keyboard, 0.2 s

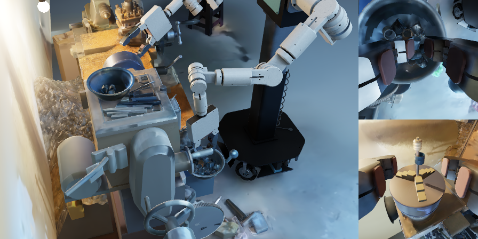R -270 1256 1924, -67 40 -62, 45 89 9, 101. L 133 1514 1419, 11 99 8, 81 -14 58, 30. Base. Head 0 35. Camera 2258, 0 67 74, 100 0 0

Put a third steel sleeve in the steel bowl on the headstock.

R> x1 L> z2
